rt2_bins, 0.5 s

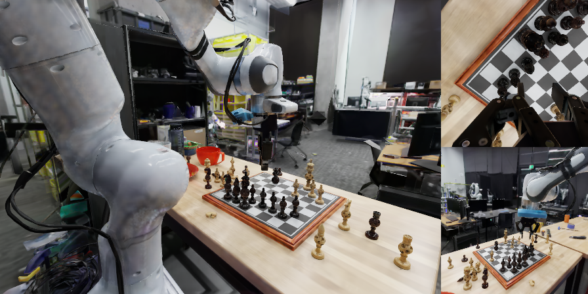R 417 6 168, 2 1 -100, 71 71 2, 38. Camera -109 -381 387, 65 72 -24, 75 -67 0

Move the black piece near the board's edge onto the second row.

0 145 76 115 129 128 128 140
